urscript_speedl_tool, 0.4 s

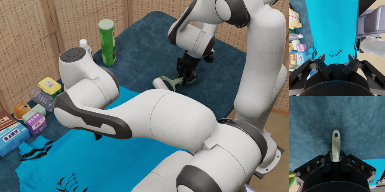R 165 1282 1189, -30 94 -16, 46 0 -89, 26. L -179 1022 731, 2 100 -1, 73 -2 -69, 85. Camera 1317, 0 76 65, 100 0 0

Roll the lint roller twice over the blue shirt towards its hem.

speedl(in_tool([-0.088, 0.042, -0.036, -0.01, 0.04, -0.05]), a=5) # right
rq_move(255) # right
speedl(in_tool([0.000, 0.000, 0.000, 0.00, 0.00, 0.00]), a=5) # left
rq_move(0) # left
